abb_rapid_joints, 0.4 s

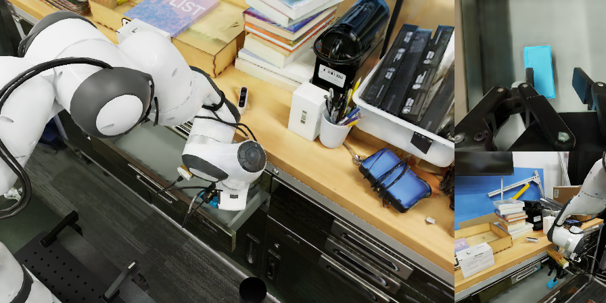R joints -14 42 4 -117 55 150 27, 547 -40 148, 11 45 -88, 99 -4 11, 44. Camera 37 -542 1157, 48 43 -76, 66 -75 0
MoveAbsJ [-14.3,42.1,3.6,-117.4,55.5,150.0,27.1], vmax, fine, tool0;
g_MoveTo 43.5;

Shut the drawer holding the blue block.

MoveAbsJ [-27.9,27.0,9.5,-137.2,81.8,148.5,4.8], vmax, fine, tool0;
g_MoveTo 9.8;
